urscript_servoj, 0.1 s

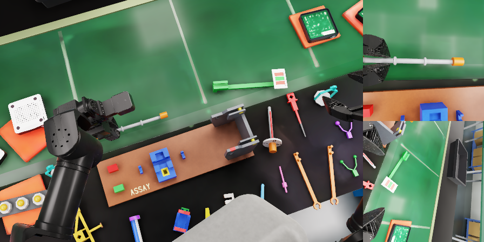R joints 3 -7 -47 -129 30 48 93, 377 -444 242, 76 32 -57, 37 -93 -4, 92. L joints -38 21 -42 -76 -37 31 -80, 505 122 41, 2 -27 -96, -100 2 -2, 10. Camera 153 38 1142, 28 -9 -96, -32 -95 0
servoj([0.0558, -0.1182, -0.8248, -2.2453, 0.5322, 0.8408, 1.6145]) # right
rq_move(0) # right
servoj([-0.6617, 0.3726, -0.7349, -1.3202, -0.6442, 0.5335, -1.3980]) # left
rq_move(228) # left

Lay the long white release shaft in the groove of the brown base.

servoj([-0.6661, 0.4221, -0.8130, -1.4597, -0.5778, 0.6396, -1.2913]) # left
rq_move(255) # left
